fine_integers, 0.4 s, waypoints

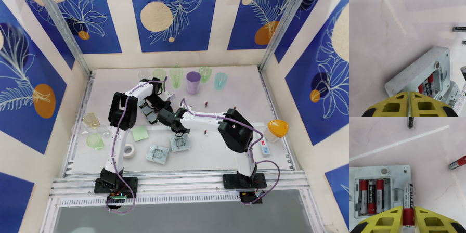R 293 -29 69, 52 -21 -83, -34 -94 2, 9. L 367 39 39, -29 -61 -74, -42 -62 67, 0. Camera -203 24 971, 52 -1 -86, -3 -100 -1
29346,-2907,6888,28537,-4971,8593,907,36721,3884,3890,23178,-6639,-1517,0

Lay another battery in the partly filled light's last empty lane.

30868,-1976,6829,27418,-4724,11642,0,36542,4454,3042,23563,-6628,-1760,0
